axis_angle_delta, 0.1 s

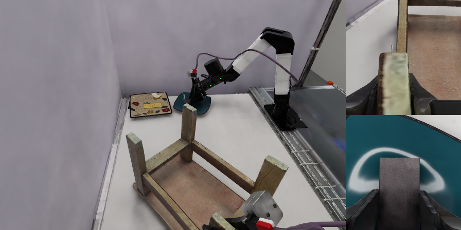R 434 -433 42, 86 3 -51, 4 -100 2, 37. L 496 295 226, 62 -78 -10, -78 -63 3, 19. Camera 583 472 644, -5 -79 -61, -100 6 0

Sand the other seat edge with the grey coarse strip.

right position: -0.4 0.6 -1.0; rotation: 0.73 0.47 0.50 2.0; gripper: 6.2
left position: 0.0 0.0 -0.3; rotation: -0.06 0.80 0.60 2.0; gripper: 0.0
